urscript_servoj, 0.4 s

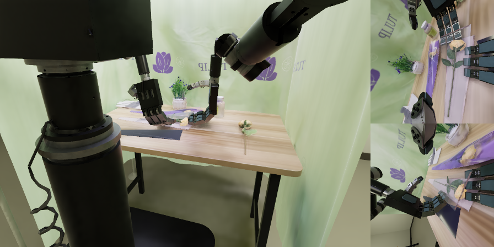R joints 154 -91 -58 -27 -34 76 83, 600 -60 136, -11 99 1, 44 4 90, 114, tips -112 -42 144, -160 -172 130, -135 -194 128, -109 -213 122. L joints 30 93 79 32 -2 -101 -14, 535 102 101, 96 0 -27, -16 -82 -55, 114, tips -111 41 144, -159 172 130, -134 194 129, -109 215 122. Camera -374 -331 408, 88 27 -38, 29 -96 0
servoj([2.6870, -1.5830, -1.0107, -0.4748, -0.6015, 1.3336, 1.4444]) # right
rq_move(0) # right
set_thumb([-0.112, -0.042, 0.144]) # right
set_index([-0.160, -0.172, 0.130]) # right
set_middle([-0.135, -0.194, 0.128]) # right
set_ring([-0.109, -0.213, 0.122]) # right
servoj([0.5264, 1.6188, 1.3770, 0.5539, -0.0296, -1.7694, -0.2414]) # left
rq_move(0) # left
set_thumb([-0.111, 0.041, 0.144]) # left
set_index([-0.159, 0.172, 0.130]) # left
set_middle([-0.134, 0.194, 0.129]) # left
set_ring([-0.109, 0.215, 0.122]) # left

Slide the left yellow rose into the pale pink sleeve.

servoj([2.6940, -1.5831, -1.0108, -0.4562, -0.6046, 1.3255, 1.4544]) # right
rq_move(1) # right
set_index([-0.159, -0.171, 0.130]) # right
set_ring([-0.108, -0.213, 0.122]) # right
set_thumb([-0.112, 0.041, 0.144]) # left
set_index([-0.160, 0.173, 0.130]) # left
